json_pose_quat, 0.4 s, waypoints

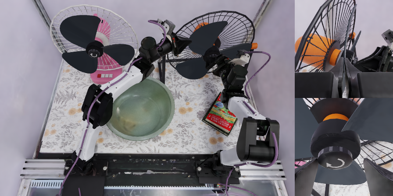R 459 -300 253, 100 8 -3, 5 -85 -52, 77. L 464 -156 374, 44 -86 26, -90 -41 16, 3. Camera -171 11 966, 51 1 -86, 1 -100 -1
{"right": {"position": [0.459, -0.300, 0.253], "rotation": [0.215, -0.699, 0.165, -0.661], "gripper": 0.077}, "left": {"position": [0.464, -0.156, 0.374], "rotation": [0.471, 0.543, -0.272, 0.640], "gripper": 0.003}}

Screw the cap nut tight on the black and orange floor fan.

{"right": {"position": [0.457, -0.301, 0.263], "rotation": [0.203, -0.696, 0.159, -0.671], "gripper": 0.078}, "left": {"position": [0.459, -0.160, 0.361], "rotation": [0.472, 0.555, -0.287, 0.622], "gripper": 0.000}}
